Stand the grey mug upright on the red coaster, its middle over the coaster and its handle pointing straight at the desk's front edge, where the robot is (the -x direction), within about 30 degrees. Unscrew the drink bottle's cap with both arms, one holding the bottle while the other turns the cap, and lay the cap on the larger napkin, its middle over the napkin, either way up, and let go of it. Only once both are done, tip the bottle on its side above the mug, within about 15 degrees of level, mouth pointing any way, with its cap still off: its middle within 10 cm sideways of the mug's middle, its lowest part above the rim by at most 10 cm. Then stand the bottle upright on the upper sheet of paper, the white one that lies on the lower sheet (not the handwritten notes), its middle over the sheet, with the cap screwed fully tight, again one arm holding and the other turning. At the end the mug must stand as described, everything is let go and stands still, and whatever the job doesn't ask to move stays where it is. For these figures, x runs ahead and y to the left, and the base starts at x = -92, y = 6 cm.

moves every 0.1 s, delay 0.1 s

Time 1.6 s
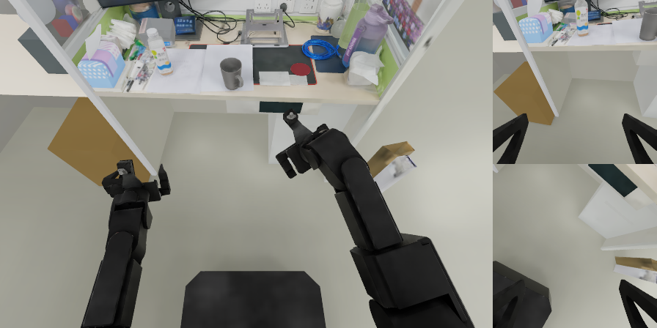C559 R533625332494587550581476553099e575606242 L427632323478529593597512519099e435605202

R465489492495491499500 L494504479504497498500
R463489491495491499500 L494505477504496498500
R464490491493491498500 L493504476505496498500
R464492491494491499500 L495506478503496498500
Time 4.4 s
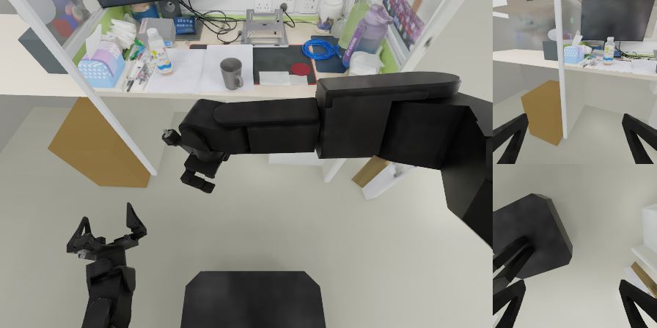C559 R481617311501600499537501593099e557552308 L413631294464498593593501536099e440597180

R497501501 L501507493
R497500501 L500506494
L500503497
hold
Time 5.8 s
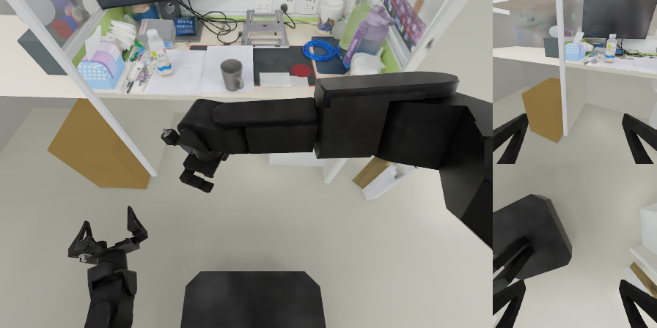C559 R480617313501600500538500593099e556552309 L413633293463500593593500537099e441597180

B520507495
B520507495
B520507495
B520507495
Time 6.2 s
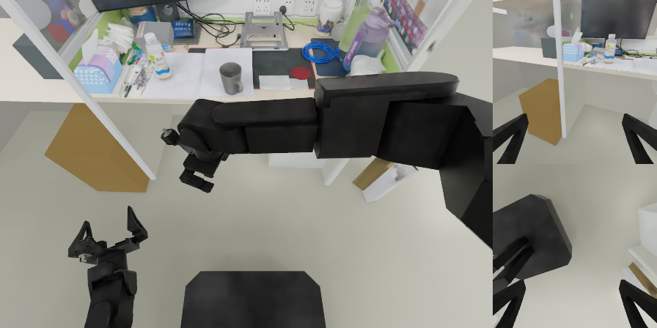C560 R482617311501600500537500593099e558552308 L415633291463500593593500537099e444597179

B520506495
B520506495
B519506495
B519507495
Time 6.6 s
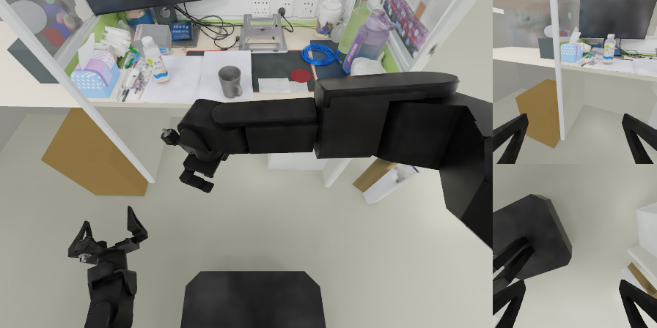C560 R478615315501600500538500592099e554550311 L411631296464500593593500536099e438595183

B519507495
B520507495
B520507495
B520507495
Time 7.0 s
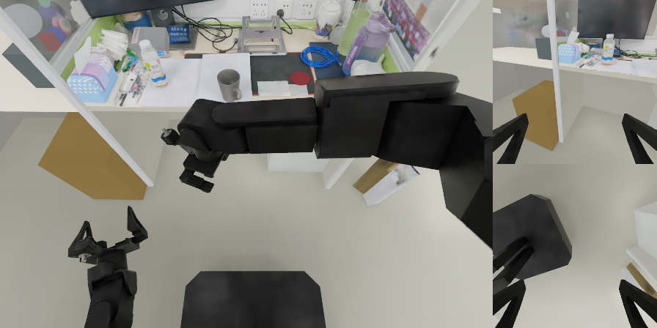C560 R480618315501600500536500593099e557553312 L414634294462500592592500538099e443598182

B520507495
B520507495
B520507495
B520507495
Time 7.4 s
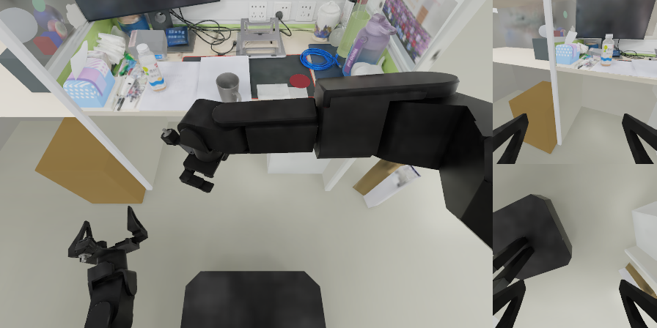C559 R483620318501600500539500592099e559555313 L415636299465500594594500535099e441600186

B520507495
B520507495
B520507495
B520507495
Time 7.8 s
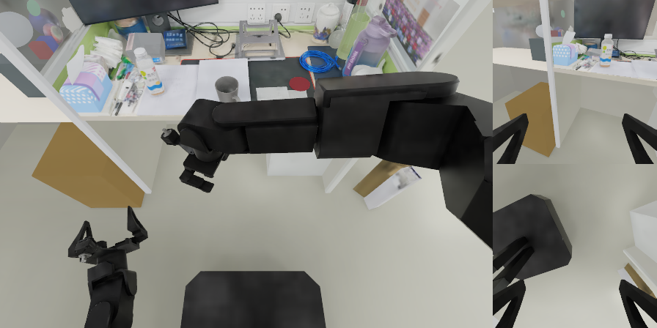C560 R480617314501600500538500593099e556551310 L413632294463500593593500537099e440597181

B520507495
B519507496
B519506496
B519506495
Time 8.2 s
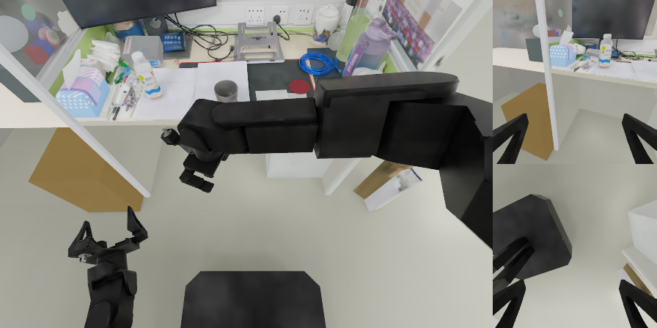C560 R481617313501600500538500593099e557552309 L414633293464500593593500536099e441597180

B520506495
B520507495
B520507495
B520507495
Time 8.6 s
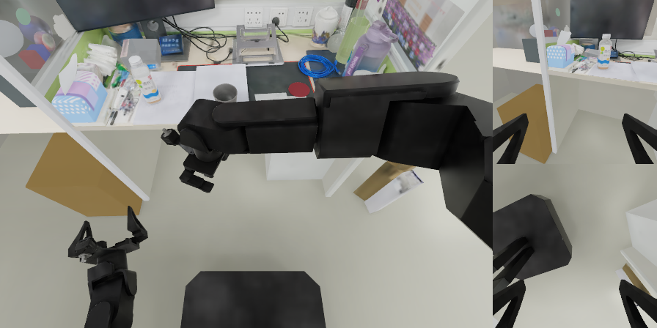C560 R481618314501600500537500593099e557552311 L414633294463500593593500537099e442598181

B520507495
B520507495
B520507495
B520507495
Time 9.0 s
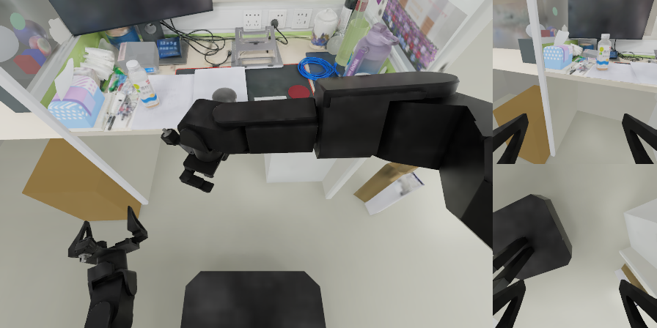C560 R478615314501600500538500593099e554550310 L411631294463500593593500537099e439595181

B520507495
B520507495
B519507495
B519507495
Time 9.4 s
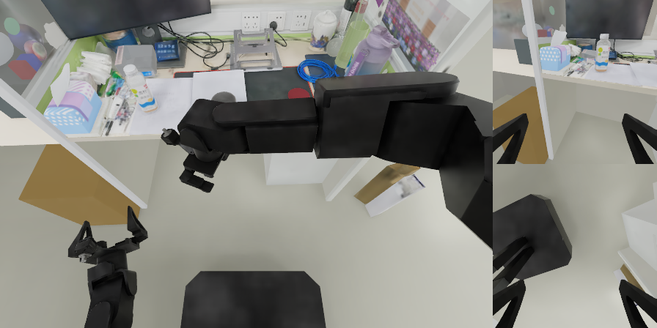C559 R481617313501600500538500593099e557551309 L414632293463500593593500537099e442597180

B519507495
B520507495
B520507495
B520507495
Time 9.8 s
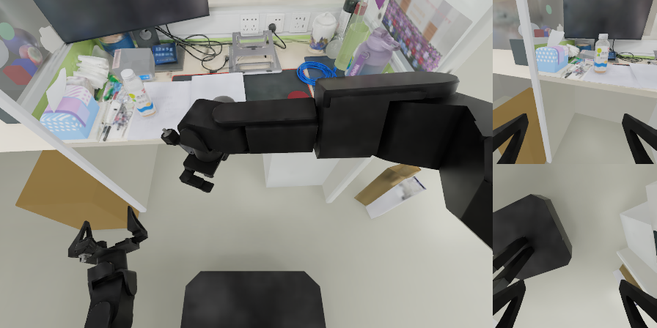C559 R477618316501600500535500593099e554553314 L411634295461500592592500539099e441598183

B520507496
B520507495
B520507495
B520507495
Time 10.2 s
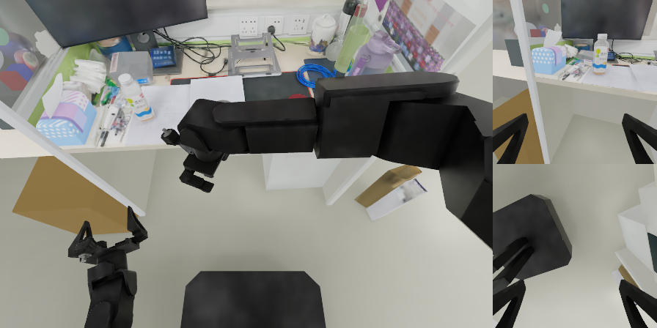C560 R486618315501600500538500592099e562553310 L419634295464500593593500536099e446598182

B520507495
B519507495
B519507495
B519507496
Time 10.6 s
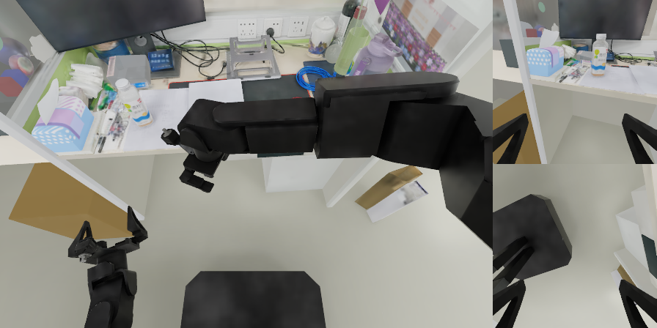C560 R481619315501600500537500593099e558553311 L415635295463500593593500537099e443599182

B520507495
B520507495
B520507495
B520507495
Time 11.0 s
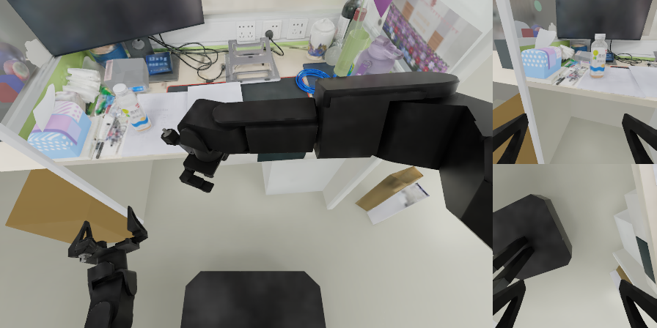C560 R481619312501600500538500592099e557554308 L414635293464500593593500536099e441599180

B520507495
B520507495
B520507495
B520507495
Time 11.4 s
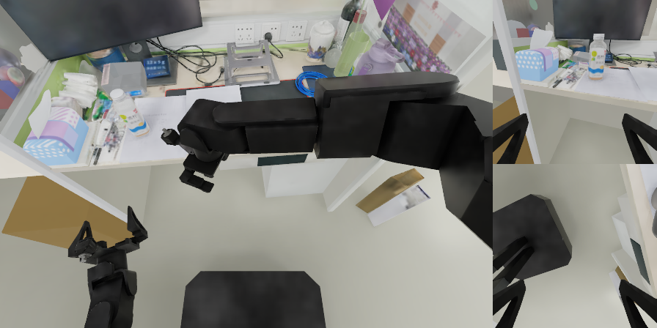C560 R483619316501600500538500592099e559553312 L416634296464500593593500536099e443599183

B519507495
B519507495
B519506495
B519506495
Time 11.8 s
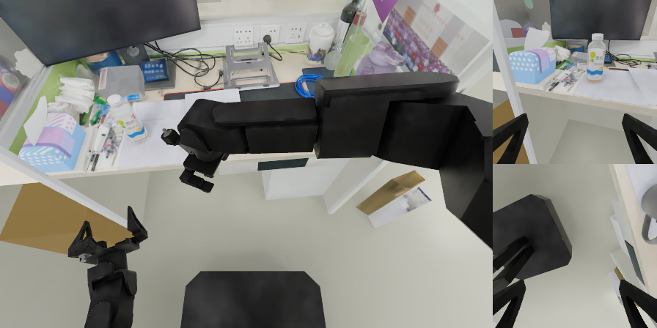C559 R478618311501600500538500593099e554553308 L411634291463500593593500537099e439598179

B520507495
B520507495
B520507495
B520507495
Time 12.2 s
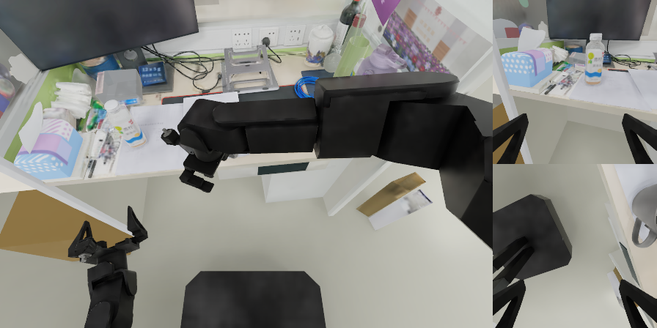C560 R479617311501600500538500592099e555551307 L412633292464500593593500536099e439597178

B520507495
B520507495
B520507496
B520507495
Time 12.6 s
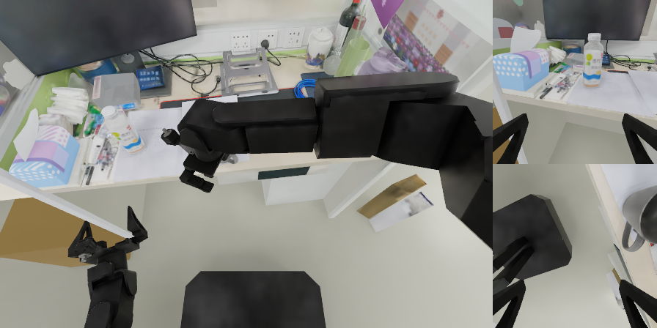C559 R480617312501600500538500592099e557552308 L413633293464500593593500536099e441597180

B519507495
B519507495
B519507495
B519507495
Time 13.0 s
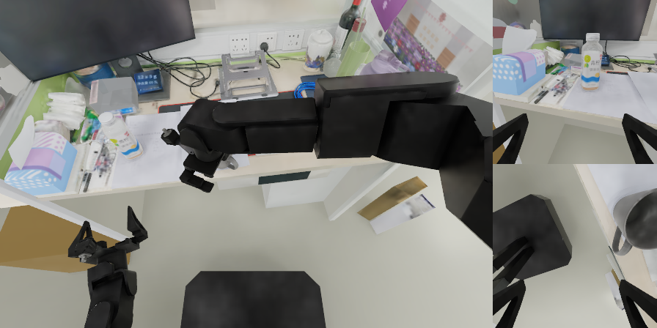C560 R480618314501600500538500593099e556552310 L413634294464500593593500536099e440598182

B520507495
B520507495
B520507495
B520507495
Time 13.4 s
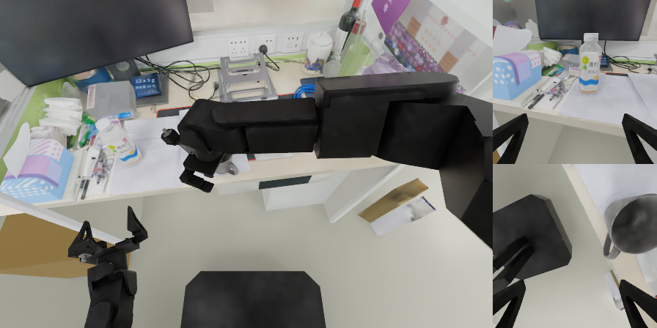C560 R479618314501600500538500592099e555553310 L412634295464500593593500536099e439598182

B520507495
B520507495
B520507496
B519507496
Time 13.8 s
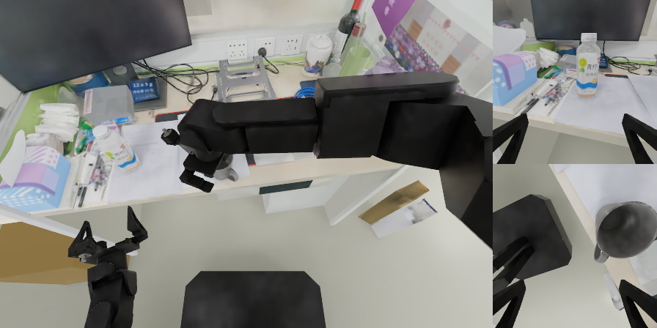C559 R482617315501600500539500592099e558552310 L415633296465500594594500535099e441597183

B519507495
B519507495
B519507495
B520507495
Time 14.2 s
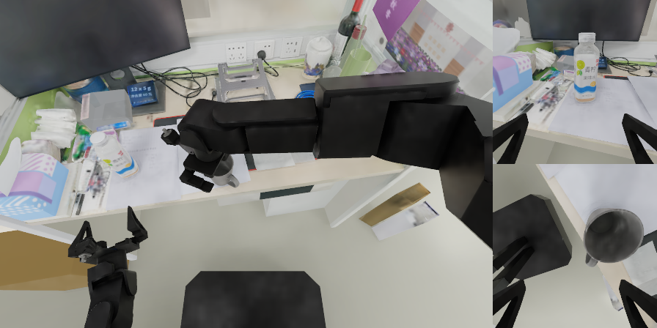C560 R481618318501600500537500593099e557552315 L414633298463500593593500537099e442598186

B520507495
B520507495
B520507495
B520507495
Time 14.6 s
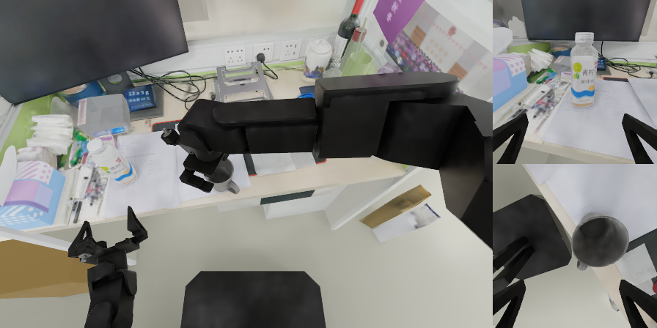C560 R482617311501600500538500593099e558552307 L415633291463500593593500537099e442597178

B520507495
B519507495
B519507495
B519507495
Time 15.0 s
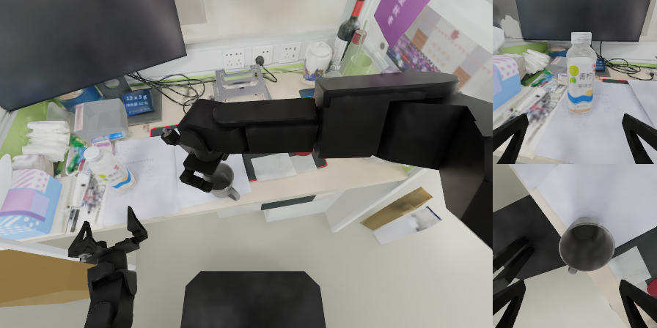C560 R482617313501600500539500592099e558552309 L415633294464500593593500536099e441597181

B519507495
B520507495
B520507496
B515506497
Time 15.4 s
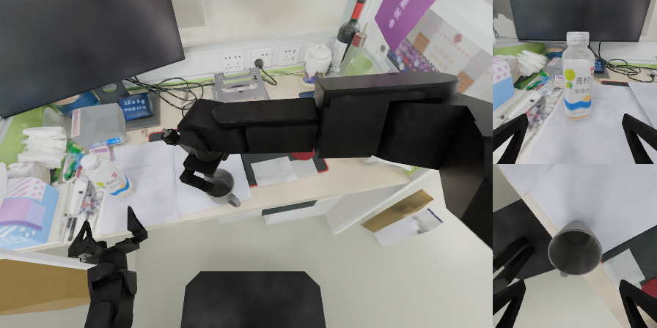C559 R480622312501600500538500593099e557557307 L413638292464500593593500536099e441602179

B510504498
B506503499
hold
hold
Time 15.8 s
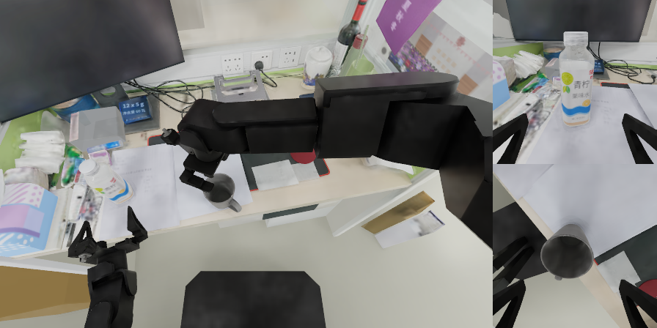C559 R480618316501600500538500592099e557553312 L413634297464500593593500536099e441598184

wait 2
R501509495 L497498509
R501517492 L494496517
R502521489e494499500 L493493521
R503519490e493494502 L493493519
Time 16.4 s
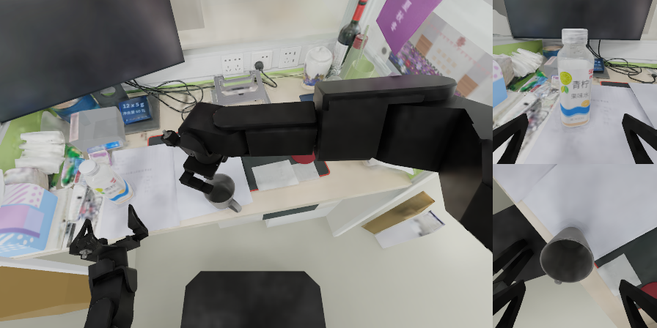C559 R480622314498600499539502592099e556553311 L413633300464501593593499536099e441599185

R504513497501499497500 L492496514
R501507504 L490499511
R500508503 L490498511
R501510502e493492503 L490497511
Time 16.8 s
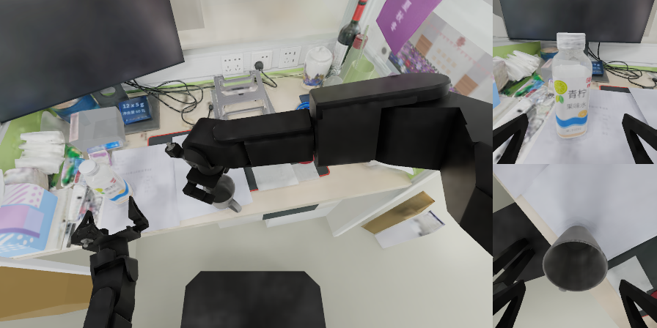C559 R480626313500600500539500592099e554553312 L413633304464501593593498536099e440601189

R501510501e492490504 L491497510
R503508502 L491497510
R501506504 L491497510
R501504502 L492498508
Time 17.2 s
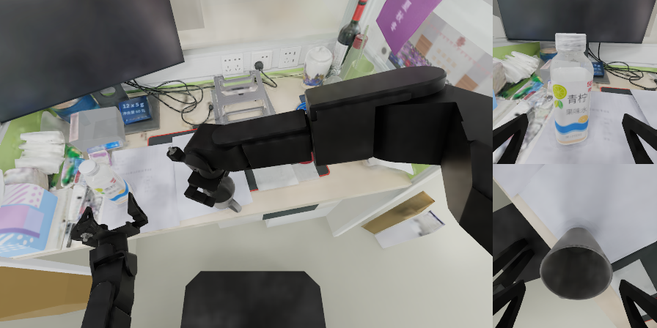C559 R480629313500600500539500592099e553552312 L412633306464501593593498536099e439601191

R501503501 L492497505
L493498504
L493497504
L493497504
L493497504
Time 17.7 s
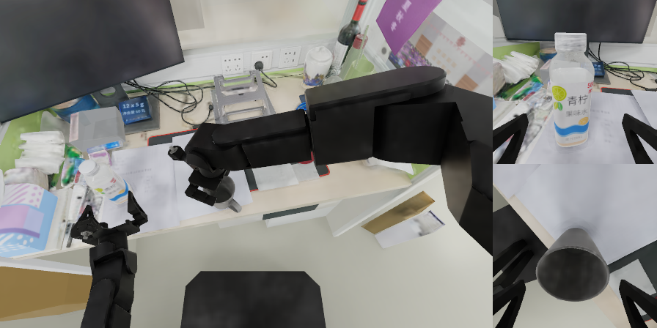C559 R481630313500600500539500592099e553552312 L411633307464501593593499536099e439601191

L495498503
L498500501
hold
hold
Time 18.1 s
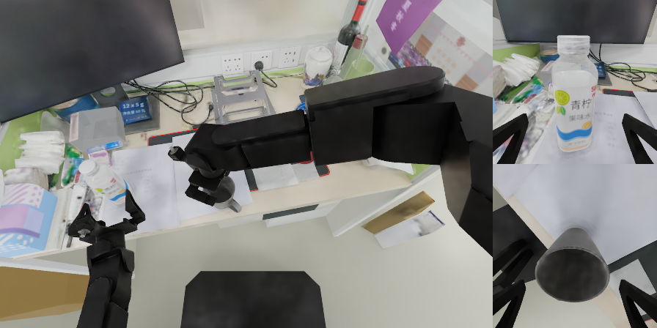C559 R481630313501600500539500592099e552552312 L410633307464500593593499536099e438602193

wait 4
R502507498 L494499513500497500500
R503512496 L489498524500495500500
R504511497 L493496523502496501500
R503511496 L495498517501495501500
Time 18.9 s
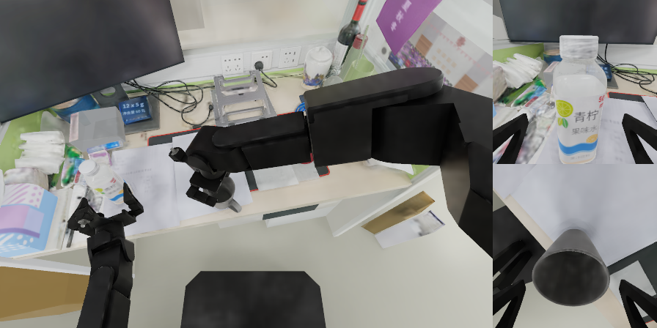C559 R481632313500600500539499592099e552553312 L407631315459499591591499541099e438604198

R502510499 L495505511498493500500
R502510500 L498504513499493499500
R501509499 L503502513501495499500
R500507499 L506506508500496498500
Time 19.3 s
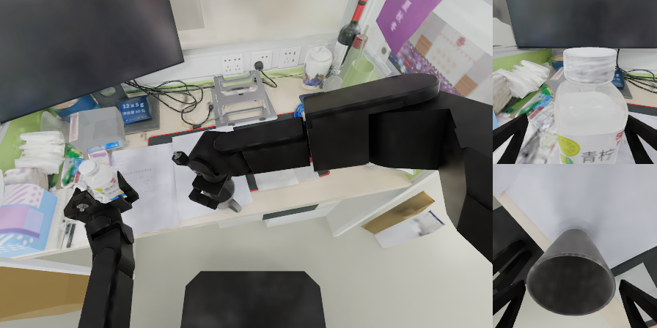C559 R482635313501600500539499592099e552554311 L401630320451498587587501549099e438606205

R499506499 L507509505499497498500
R499506499 L506507505499497498500
R500506499 L506506505499496498500
R500506499 L507505505500496498500
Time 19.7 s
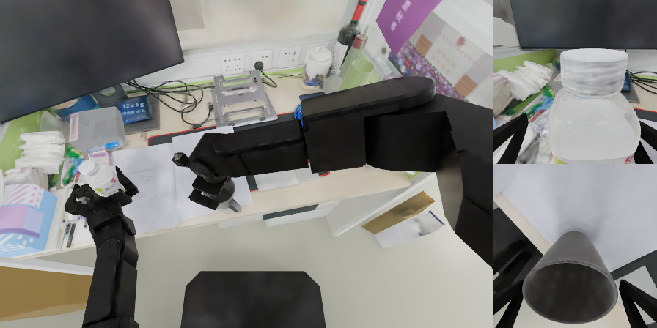C559 R481637313500600501539499592099e551555311 L399630322447498585585502553099e439607209

R500506499 L508506505500497497500
R500505498 L509507503
R500503498 L510507500
R500502498 L511507499
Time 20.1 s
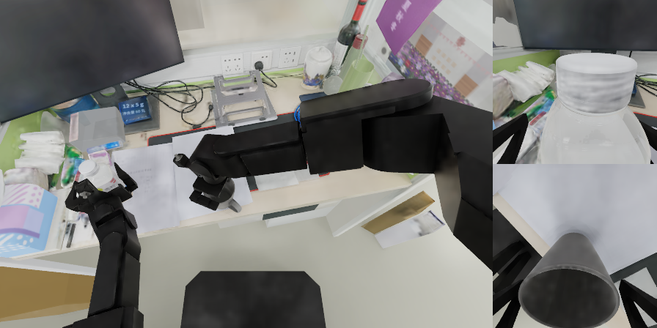C559 R481638314501600501539499592099e551556310 L399630324445498584584501555099e440608212

R500502498 L511507498
R500501498 L511506498
L511506498
L508504499
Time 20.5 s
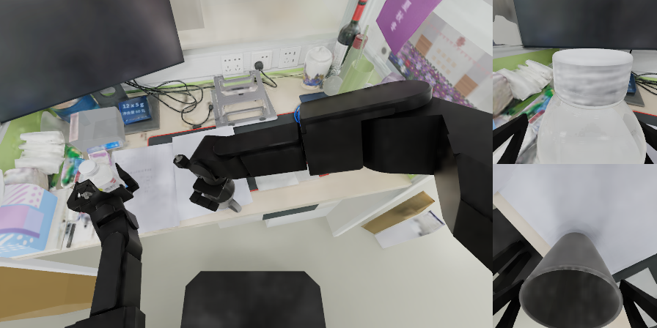C559 R481638313501600500539499592099e551556310 L400631324445499583583500555099e441608212

L504502499
L502501499
L502501499
hold
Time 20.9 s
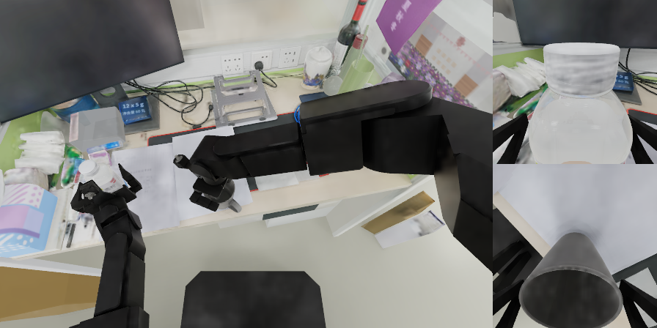C559 R481638313501600500539499592099e551556310 L401632324445499583583500555099e442608212

hold
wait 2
R500500500499500500460 L501500500500500500460
R500500500499500500460 L500500500500500500460
R500500501500500500460 L500500500500500500460
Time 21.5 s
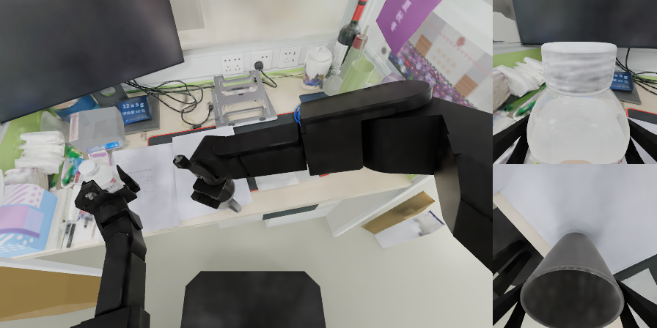C559 R481638313500600500538500592084e551556310 L401632324445499583583500555064e442608212

R500500501500500500460 L500500500500500500460
R500500501500500500460 L500500500500500500460
R500500501500500500460 L500500500500500500460
L500500500500500500460
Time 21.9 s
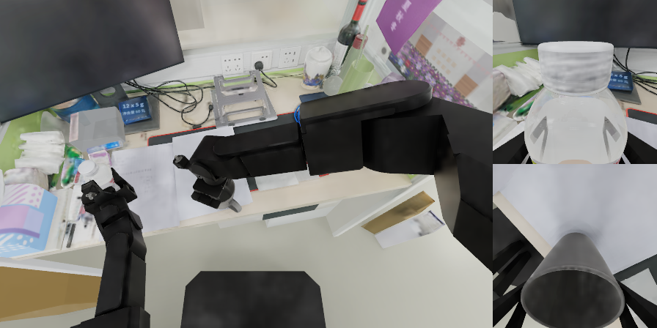C559 R481638313500600500538500592084e551556310 L401632324445499583583500555055e442608211

R499485504 L511481501500504500490
R498470507 L521463501500507500490
R508472513500503502490 L532466499503510501490
R517477520501506503490 L538481500503512501490
